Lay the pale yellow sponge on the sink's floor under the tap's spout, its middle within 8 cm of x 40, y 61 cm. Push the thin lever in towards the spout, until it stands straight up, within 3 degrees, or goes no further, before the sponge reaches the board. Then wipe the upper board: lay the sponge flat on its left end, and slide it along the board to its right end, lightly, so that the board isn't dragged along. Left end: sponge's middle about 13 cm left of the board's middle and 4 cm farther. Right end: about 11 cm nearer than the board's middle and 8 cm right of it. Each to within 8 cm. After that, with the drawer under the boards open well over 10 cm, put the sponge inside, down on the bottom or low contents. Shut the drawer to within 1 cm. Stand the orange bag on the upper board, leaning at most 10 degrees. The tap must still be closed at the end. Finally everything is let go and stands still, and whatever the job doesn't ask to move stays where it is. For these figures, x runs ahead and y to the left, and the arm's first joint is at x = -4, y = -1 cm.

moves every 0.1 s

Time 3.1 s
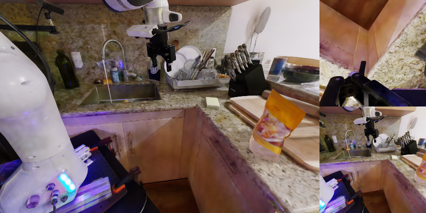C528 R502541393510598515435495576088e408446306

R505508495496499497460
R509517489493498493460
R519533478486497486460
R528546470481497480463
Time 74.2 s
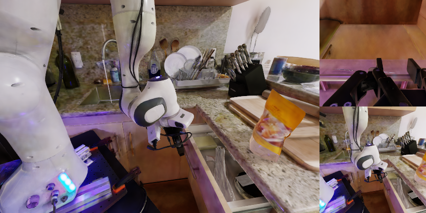C528 R525622355530595503488500599044e463465345

R587502515502500481500
R585502515503499482500
R576503513502499485500
R568503512502499488500
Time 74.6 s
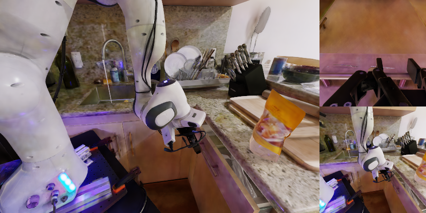C528 R543621357543590504488501599044e469472349

R558503510501499491500
R550503509501499493500
R544503508501499495500
R542503507501499496500
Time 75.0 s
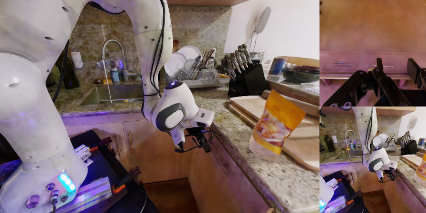C528 R553621358547588505488501599044e472476350

R539503507501499497500
R537503507
R530503506
R524503505
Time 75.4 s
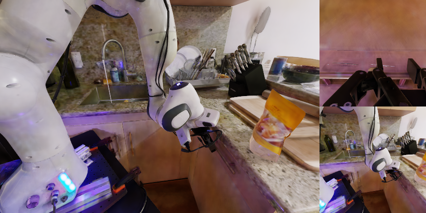C528 R559621359549587505489501599044e474478350

R519503504
R515504504
R514503504
R513501503
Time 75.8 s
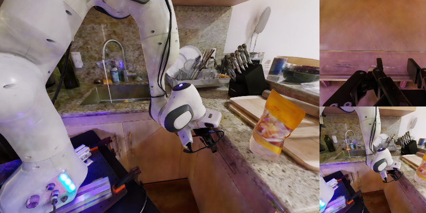C528 R560623359548588505488501599044e475479349

R512499503
R511497503
R510496503
R510494503
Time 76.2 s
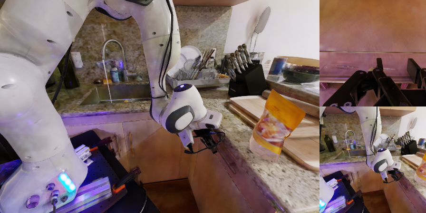C528 R561624359547588505488501599044e476480349

R510494503501500497500
R509494503501500497500
R509494503501500497500
R509494503501500497500
R509494503501500497500
R509494503501500497500
R509494503501500497500
R499489502501500498540
R488484500501500499540
R469470497500502501540
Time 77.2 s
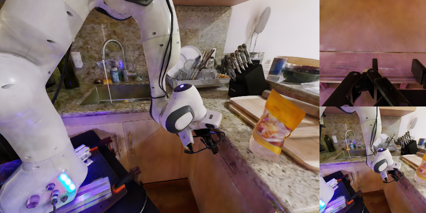C528 R561623359548588505488501599061e474478349

R450457493500504504532
R445435491499512504522
R445428490498517505512
R446439494499517506500
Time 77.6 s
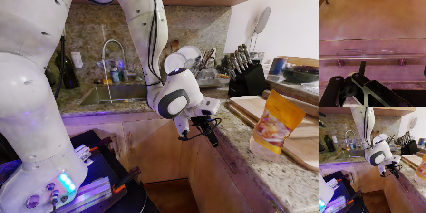C528 R557607358549587499497503600088e461468351

R450452498500517507500
R456460497501517506500
R465463490500519505500
R470464492500520504500
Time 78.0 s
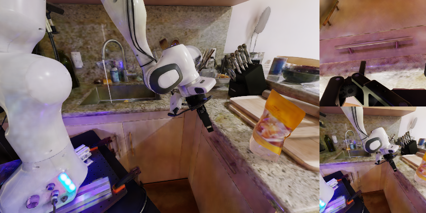C528 R551590359547588491511504599088e440460356

R473456493500524504500
R476465494500521503500
R481452494499526501500
R486440493498531500500
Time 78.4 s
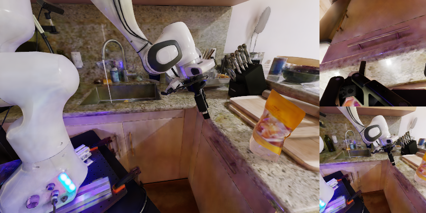C528 R548578360542589485527504596088e426458358

R489425492496536499500
R499419491496540498500
R507420489495543498500
R521435481495544499500
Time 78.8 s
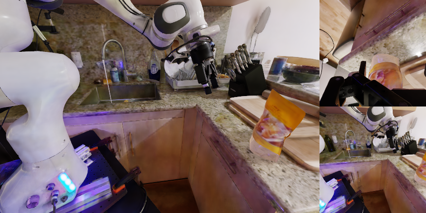C528 R550551359533589467562506578088e415464367

R534449474495544500500
R546469468495541501500
R554484466496538502500
R556497468497533502500
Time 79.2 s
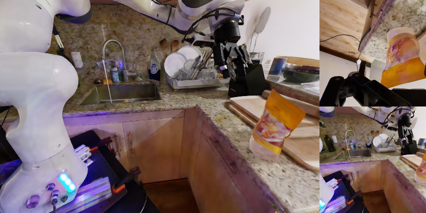C528 R564539349519587454586508550088e432472374

R555503472497530502500
R553507477498527502500
R551509482498525502500
R540510490499520502500
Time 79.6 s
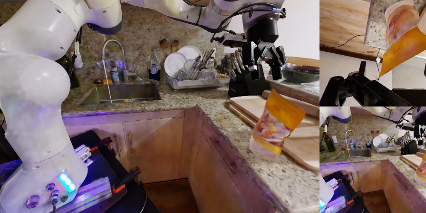C528 R581538338506586449596510528088e456480371

R530511497500516502500
R516510505501511501500
R505508511501507501500
R498506514502505500500
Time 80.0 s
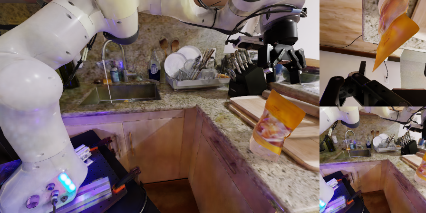C528 R588539335501585447597511519088e468487366

R494506514503504500500
R493507512503504500500
R492507510504504501500
R493507507503504501500
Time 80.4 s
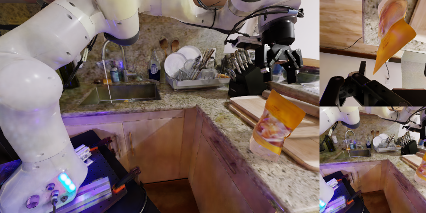C528 R588540337499585448598511517088e469488366

R495505505502502500500
R498503502
hold
hold
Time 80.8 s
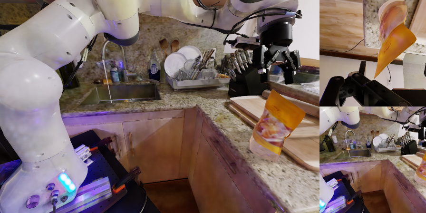C528 R587541339499586449598511516088e469488366

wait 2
R500504497500506500500
R501507495500511500500
R504512491500520501500
R509515488500526501500
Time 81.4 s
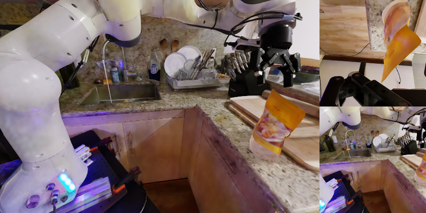C528 R585543338492587451599511503088e472490364

R512519484499524500500
R512521482498521500500
R508523484498513500500
R504523488498507500500
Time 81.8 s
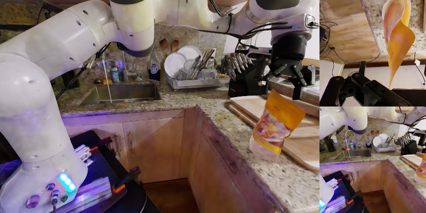C528 R587550332481586453598512483088e481496357

R500520492
R499518494
R500512496
R501507497
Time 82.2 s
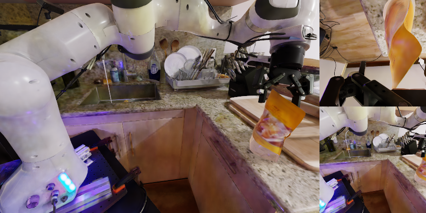C528 R586555330479585452597513481088e482498358

R502502498
R503500498
R504499498501499498460
R504499499501499498460
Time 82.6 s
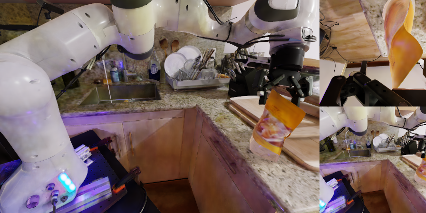C528 R586556330480586452597512481080e481498359

R502499499501499499460
R500498500501500499460
R499498500501500500460
R499497501501500500460
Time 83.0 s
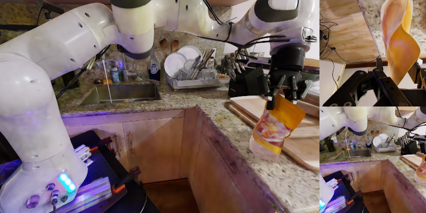C528 R586556329481586453597511481039e481498359

R499498500500500500460
R500499500500500500466
R500500500500500500477
R500500500500500500487
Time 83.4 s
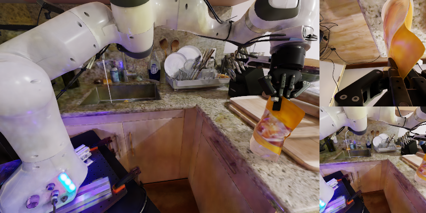C528 R586556330481586453597511481007e481497359

R500500500500500500493
R501500500500499500494
R501500500500499500495
R500500500500499500495
hold
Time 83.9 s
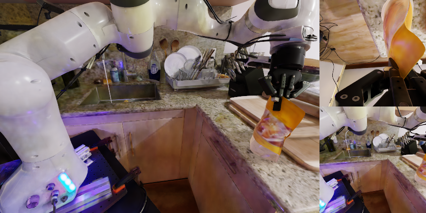C528 R586556330481586453598511481005e481497359

hold
hold
hold
hold
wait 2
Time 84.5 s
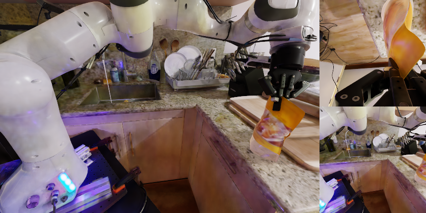C528 R586556330481586453598511481005e480497359

hold
R502488499
R503476500
R507460502499498500495
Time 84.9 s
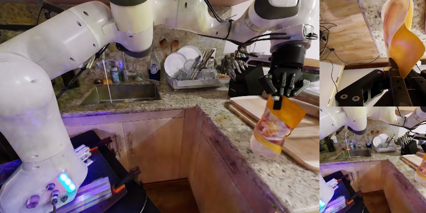C528 R587554330482587453598511482005e481496358

R510446503499496501495
R515448508499490501495
R519456512498484501495
R522472518498476501495
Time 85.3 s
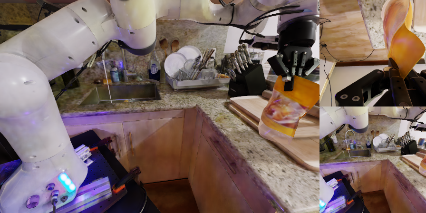C528 R591540333488587453599510494005e482494354

R523485523497471502495
R525495526497468501495
R525500527497466501495
R523502526497466501495
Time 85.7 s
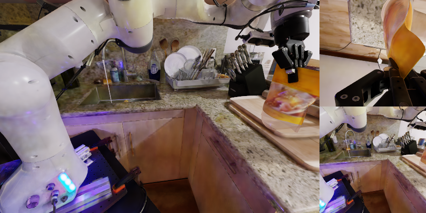C528 R600537341505587450596510526005e480493357

R521502525498466502495
R521502524499466502495
R521501524499466502495
R521500523500466501495
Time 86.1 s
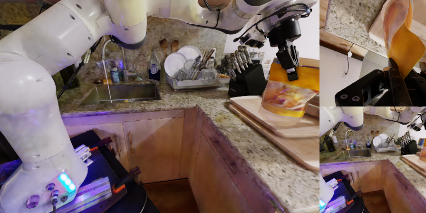C528 R608538349522586454581510558005e475491361

R520500524500466501495
R520500524499466501495
R520500524499466502495
R521500524499466501495
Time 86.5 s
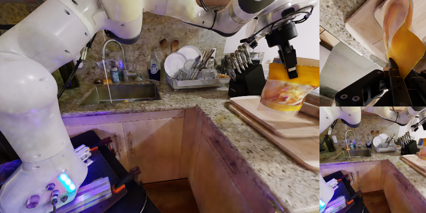C528 R615539357536586464555511583005e473487362

R522500524499466501495
R523499524500466501495
R524499523500466501495
R525499523501466501495
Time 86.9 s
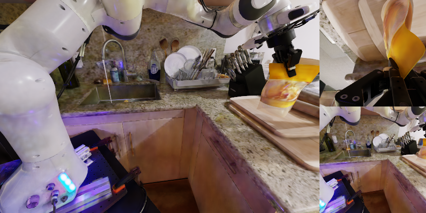C528 R622539366546586478523513596005e474486359

R527499524501466501495
R526503522502469501495
R525507520502473500495
R520514514502481500495
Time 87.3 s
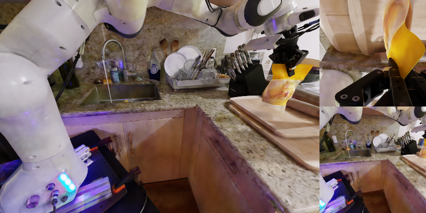C528 R627541372549587493493512599005e477486354

R516520509501487499495
R513521504501493499495
R511521501501497499495
R510517498
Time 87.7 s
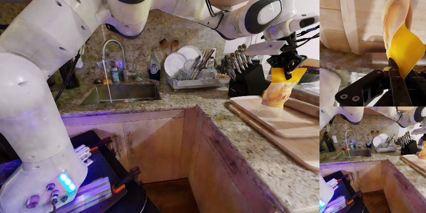C528 R628545375550587497484512598005e479487353

R509513496
R509508495
R509506495
R508506495501500500540
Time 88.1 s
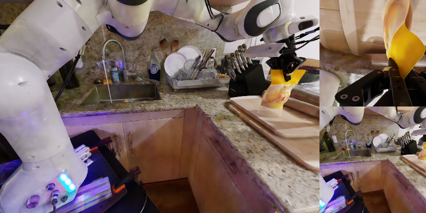C528 R629546375550587497484512598006e479488354

R508506495501500500540
R508505495501500500540
R507504497500500499540
R505502500500500499535
